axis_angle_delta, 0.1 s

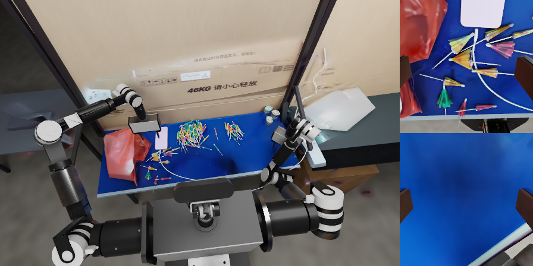R 407 -469 51, 2 -2 -100, -70 -72 0, 74. L 509 231 167, -1 -1 -100, 1 -100 1, 74. Camera -160 13 1218, 53 -3 -85, -11 -99 -3

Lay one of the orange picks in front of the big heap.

left position: 1.0 -0.2 -0.9; rotation: 0.69 -0.64 -0.33 1.0
